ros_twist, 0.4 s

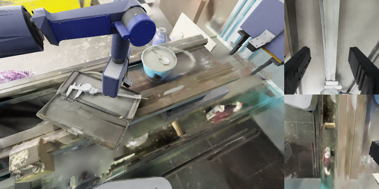R 597 -362 209, -5 16 -99, 94 34 1, 82. L 603 43 59, -8 18 -98, -95 27 13, 39. Base. Head -6 60. Camera 330 -9 491, 50 -10 -86, -9 -99 7

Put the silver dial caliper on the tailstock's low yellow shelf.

right_twist: {linear: {x: 0.000, y: 0.000, z: 0.000}, angular: {x: 0.00, y: 0.00, z: 0.00}}
right_gripper: {position: 0.082}
left_twist: {linear: {x: -0.003, y: 0.007, z: -0.039}, angular: {x: 0.00, y: 0.00, z: 0.00}}
left_gripper: {position: 0.000}
cmd_vel: {linear: {x: 0.000, y: 0.000}, angular: {z: 0.000}}
head: {pan: 0.00, tilt: 0.00}
